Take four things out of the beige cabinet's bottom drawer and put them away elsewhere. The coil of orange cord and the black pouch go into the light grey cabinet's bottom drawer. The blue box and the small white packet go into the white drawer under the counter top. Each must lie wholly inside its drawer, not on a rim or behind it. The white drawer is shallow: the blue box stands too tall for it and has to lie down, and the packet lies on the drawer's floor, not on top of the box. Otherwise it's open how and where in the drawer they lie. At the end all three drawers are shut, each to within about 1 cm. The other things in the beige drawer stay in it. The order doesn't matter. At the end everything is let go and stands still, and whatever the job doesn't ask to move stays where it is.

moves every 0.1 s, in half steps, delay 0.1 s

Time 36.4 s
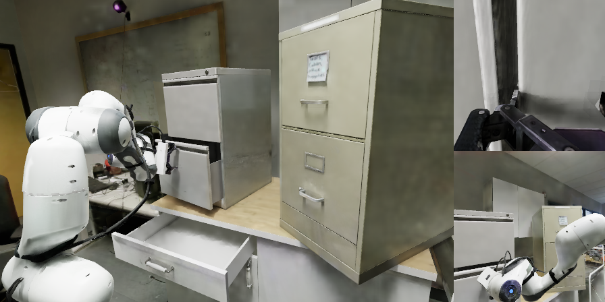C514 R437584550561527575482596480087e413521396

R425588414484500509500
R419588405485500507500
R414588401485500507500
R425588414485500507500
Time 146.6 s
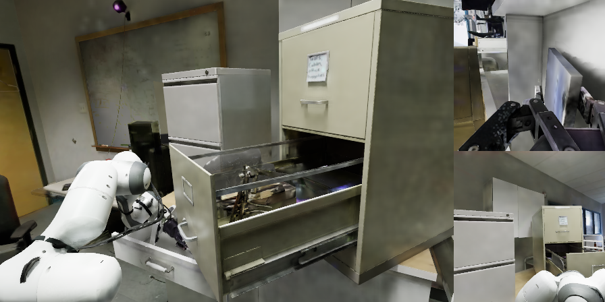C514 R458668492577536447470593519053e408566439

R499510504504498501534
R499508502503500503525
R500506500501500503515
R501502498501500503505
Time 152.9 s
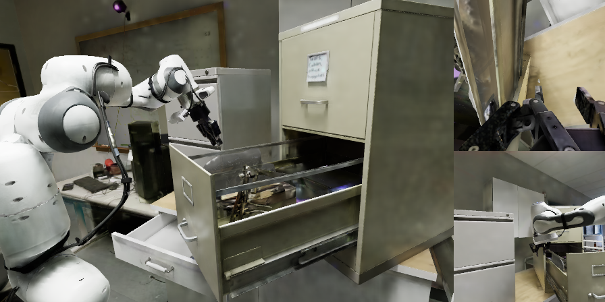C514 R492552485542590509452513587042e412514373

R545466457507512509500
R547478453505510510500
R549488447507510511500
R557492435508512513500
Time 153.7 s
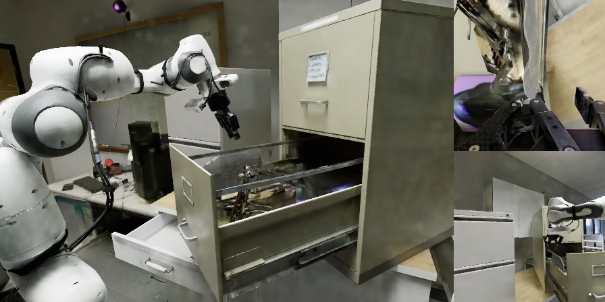C514 R507547468534593514462500592042e413513367

R547510447507508511500
R551516446507508511500
R553522447509508510500
R559530442511510512500
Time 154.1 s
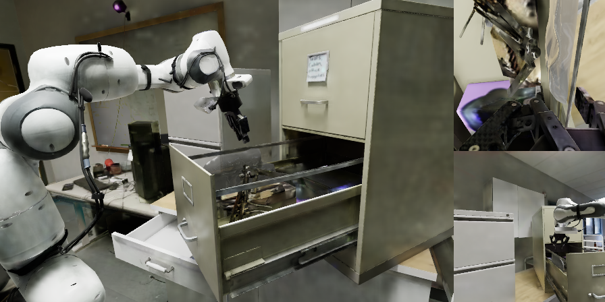C514 R514548459529594517466494594042e413513365

R548526454507508509500
R550534454507508509500
R549542458507508511500
R555550454508508513500
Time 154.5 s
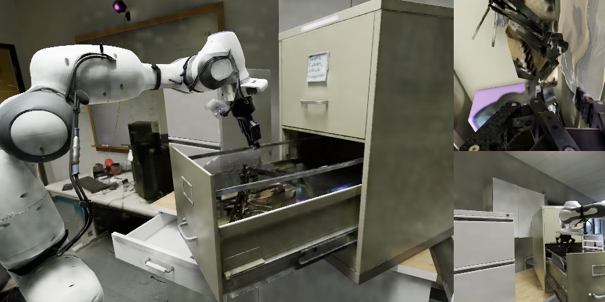C514 R522552451525595520471487595042e414513364

R548542462505506510500
R549550464505506510500
R550558467504508512500
R553570464505508515500
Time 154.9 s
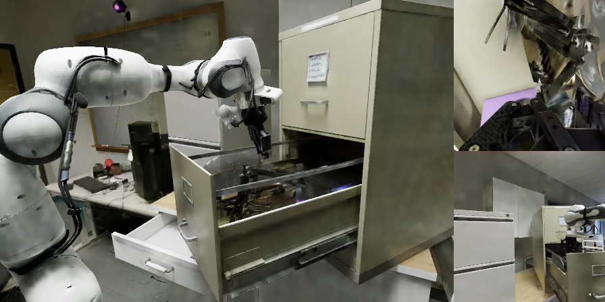C514 R527558444519595523476482595042e416514363

R546558472502508511500
R544566471502508513500
R539570474501508515500
R540580470500508517500
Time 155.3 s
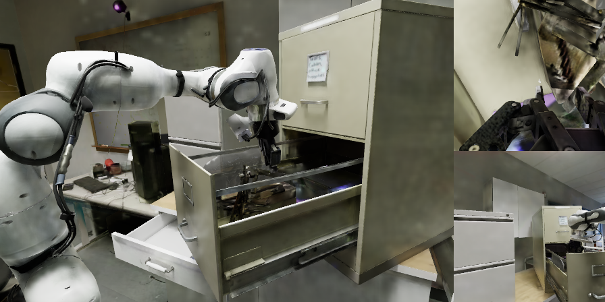C514 R532567438513596525481478596042e418514364

R537566475499506515500
R533574480496506511500
R526580486495504507500
R523584489494504506500
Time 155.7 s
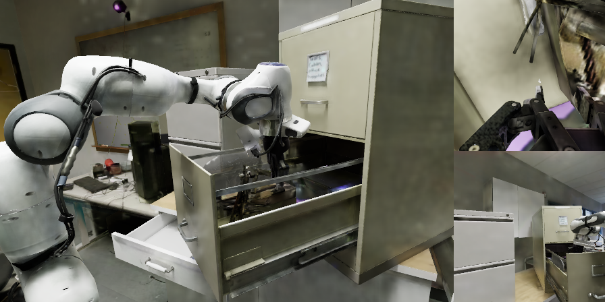C514 R536578433507597525486477596042e422515366

R520592490494502504500
R519598490493500502500
R517576493
R513572494496498501500
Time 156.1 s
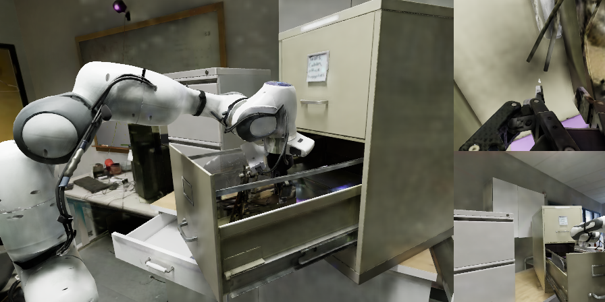C514 R537591431506597522487478597042e424515368

R512570496496496499500
R511568498496494499500
R509570499496494499500
R499556508505496504500
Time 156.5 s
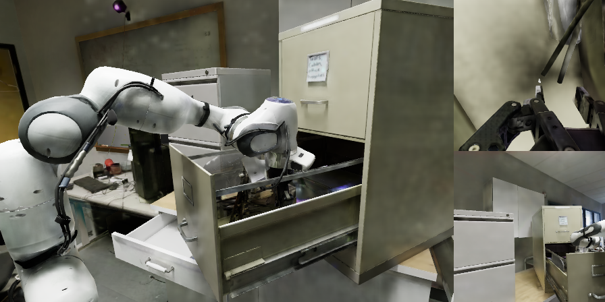C514 R537600430506597522485479597042e425515369

R491542518514496507500
R494524517513498507500
R491514514512496508500
R487510512511496510500
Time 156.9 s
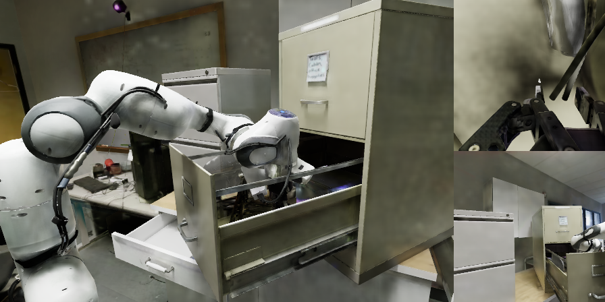C514 R535604432502596528485472595042e425515369

R483510513511496510500
R483510511509496510500
R480508508505494510507
R476506506504494512507
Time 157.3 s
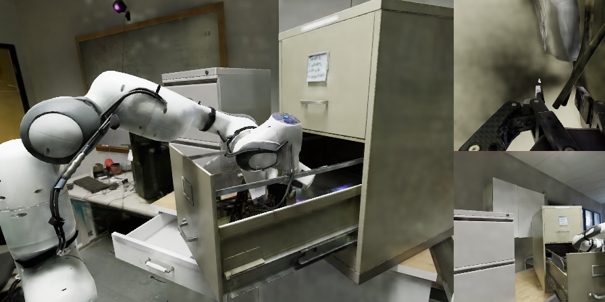C514 R533605434499594535485466593043e426515369

R475506506504492512505
R475504506504492512500
R480504503501494509500
R484504503499494508500
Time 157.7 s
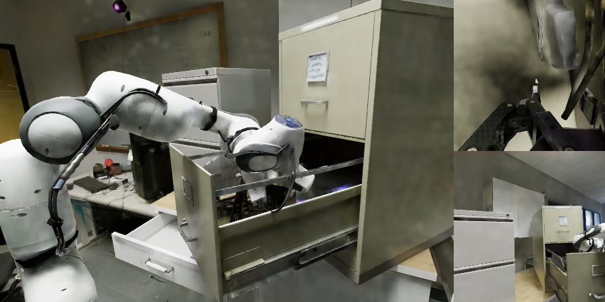C514 R531605434495593537484463591048e426515369

R487504502498496506500
R489502502498496506500
R489502502498496506500
R489502502498496506500
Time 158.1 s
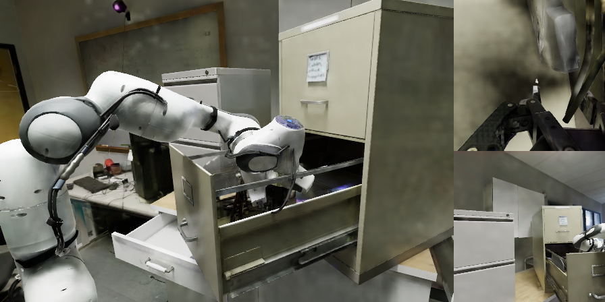C514 R530606434494593537484463591048e426515369

R492502504
R497500503
R501498504
R502498505
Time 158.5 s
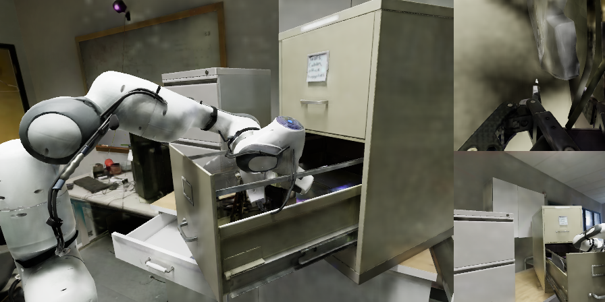C514 R529606434492593537483462591048e426515369

R505498504
R507498505
R507500505
R507500505
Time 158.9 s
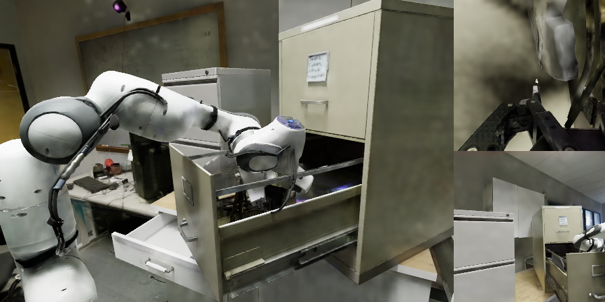C514 R529606434491593537483463591048e426516369

R505500504
hold
hold
hold
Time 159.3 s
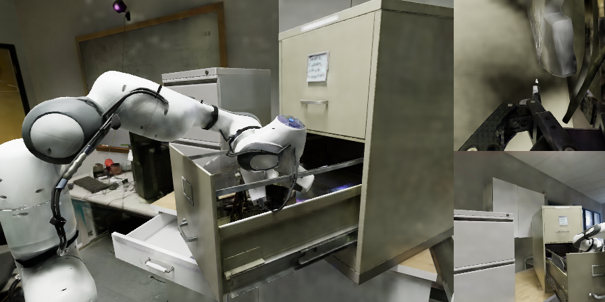C514 R530605435492593536483463591048e426516369

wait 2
R491504501
R484504503499500504500
R477504498498496506500
R470504496499494508500
R463504491499494508500
R462506488499494508500
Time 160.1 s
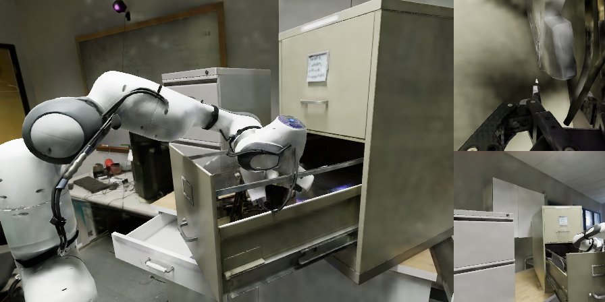C514 R528606434489593536483463591048e426516369

R458506487498492506500
R455506484498492506500
R451506483499492504500
R451504483501492504500
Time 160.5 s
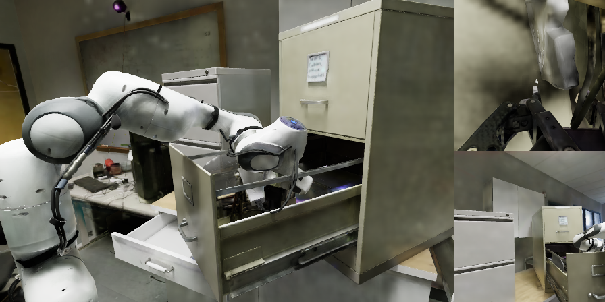C514 R526607433486593535483463591048e426516369

R452502481501494504500
R454500481501494503500
R454500481501494503500
R454500479501494503500
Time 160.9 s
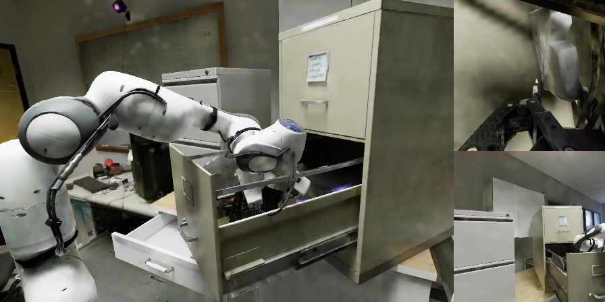C514 R523608432484592534482463591048e425515368

R460498481499494502500
R464498483
R469496485
R471496486500496500460
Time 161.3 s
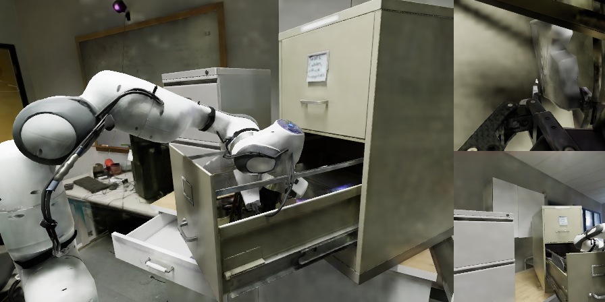C514 R521608432483592534482463591048e424515367

R473496486500496500460
R475496487501496498460
R480496484501498498464
R483498481501498498475
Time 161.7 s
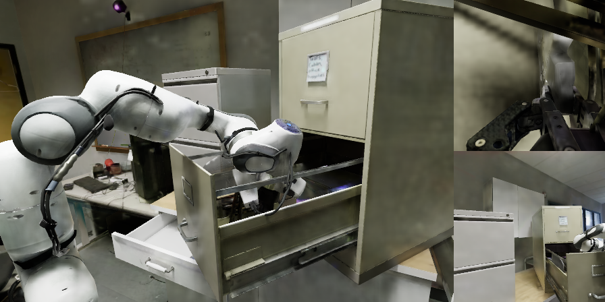C514 R519607432482592533480463591018e423515366

R485500484503500499481
R488500492502500501483
R492498497503502499485
R499500502501502498485
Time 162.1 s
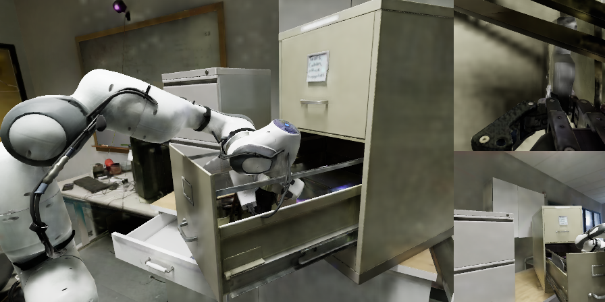C514 R517607429481592534480463591015e422514365

R505500504501502498485
R507500505
R507500505
R507500505
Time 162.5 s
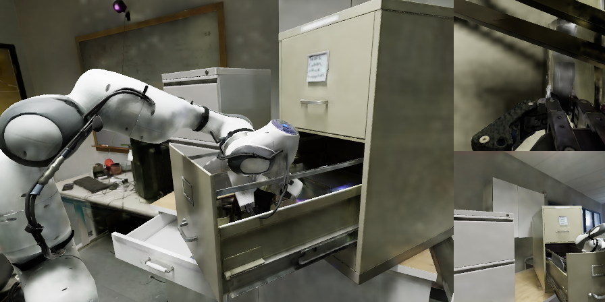C514 R516607429482592534480463591015e421514364

R507500505
R507500505
R507500505
R505500504
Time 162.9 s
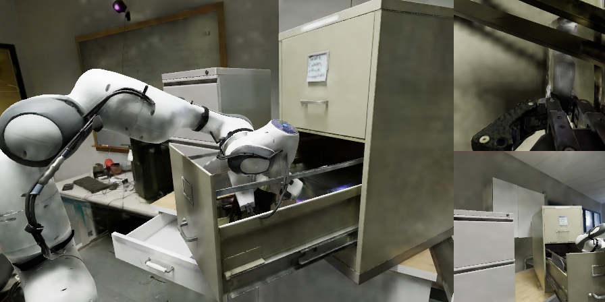C514 R517607430482592534480463591015e421514364

R503500503
R503500503
R503500503
hold
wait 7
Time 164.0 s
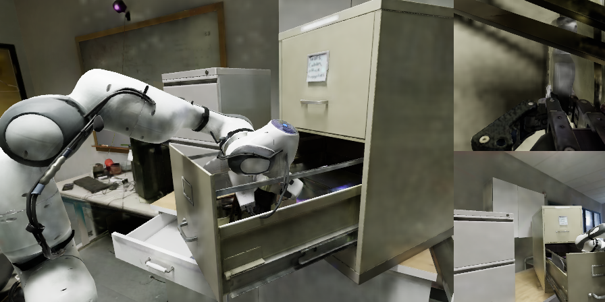C514 R517607430483592534480463591015e421514364

hold
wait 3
R513498505498500499490
R529498508494500498490
R543498511491502497490
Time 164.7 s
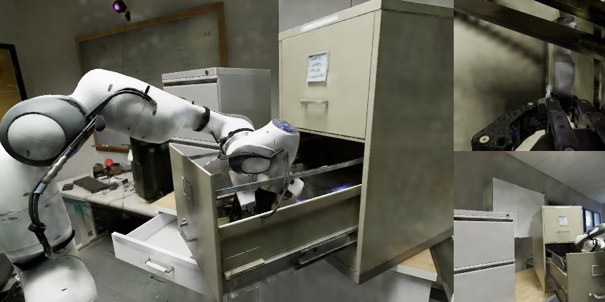C514 R519607430483593534480463591015e423515366

R550498514486502497490
R555500511484502497490
R557502507482500496490
R561502502478500496490
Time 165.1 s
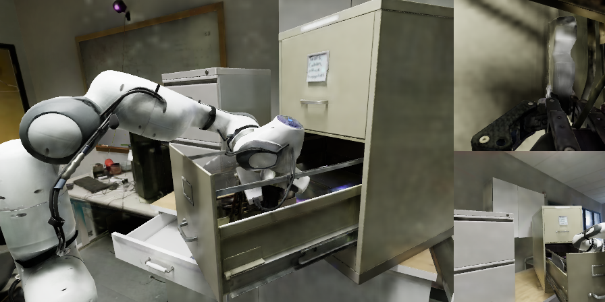C514 R526606434486594531482467593015e427516370

R565502496476502496490
R574500488470502494490
R581500482469504491490
R584498483470504489490
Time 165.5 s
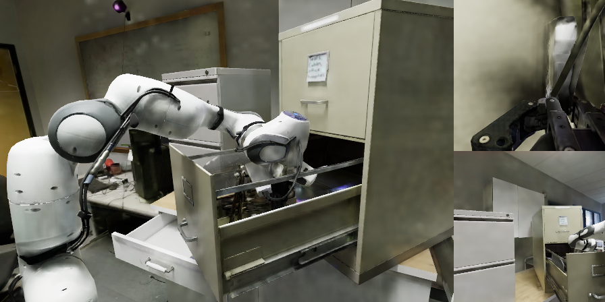C514 R536606436491597523484476596015e433519376

R585496488473504486490
R583494493476504483490
R584492498479502482490
R580482501482506472490
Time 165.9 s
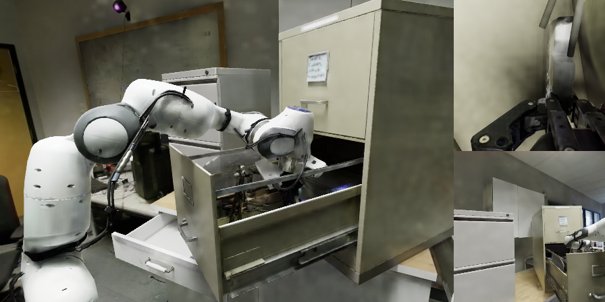C514 R546605439498599515486485598015e438522382

R580474501486508463490
R566454498489510460490
R549436494491508461490
R527410484491506465490
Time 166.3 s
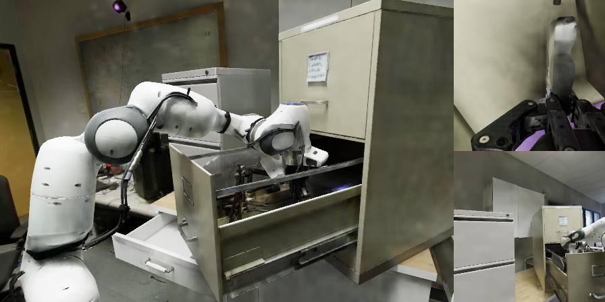C514 R557601443516598512489490599015e438522384

R509390474490504469490
R489366458490498473490
R478352448492494476490
R460346452492490480490
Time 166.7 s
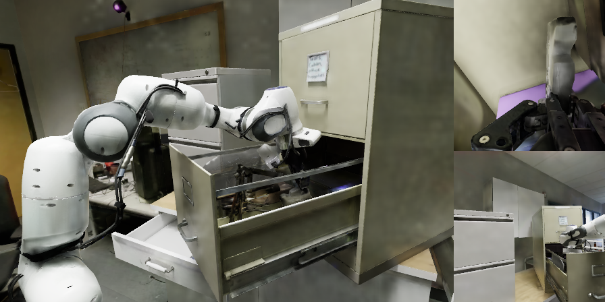C514 R558583444530595510490493599015e433520380

R441350456491488484490
R422362481493484491490
R408374503494480494490
R400388524494476498490
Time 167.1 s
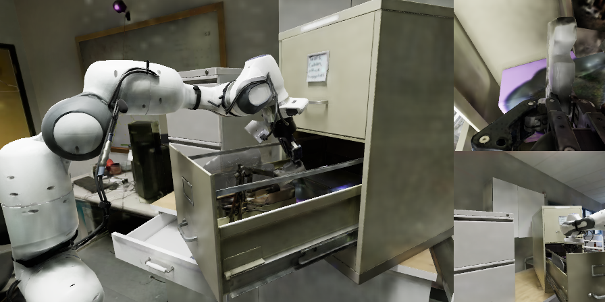C514 R549561445536592514483492598015e425516373

R399398534494474498490
R399408540494474500490
R401416545494472500490
R413432541493474502490
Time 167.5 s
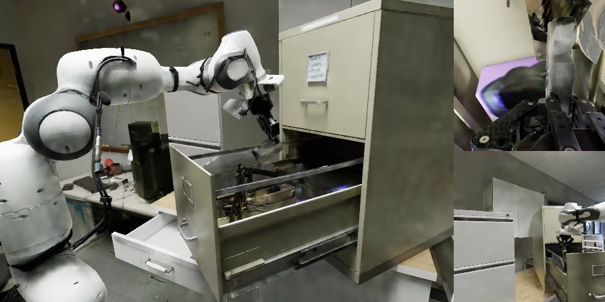C514 R533545456534592520472490595015e421515370

R426446535493476502490
R435458532493478502490
R456472516494482500490
R457480519494480500490
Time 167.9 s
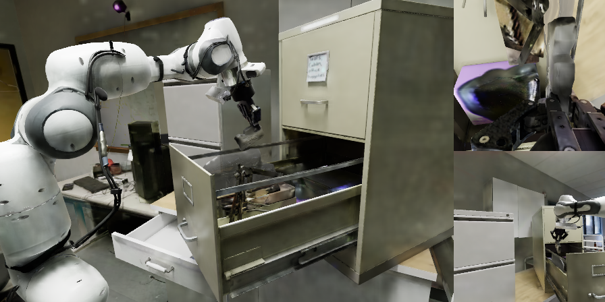C514 R521537465531592523463489592015e419514371

R453484524494478500490
R444486533494476500490
R456488523494480500490
R456500527494478498490
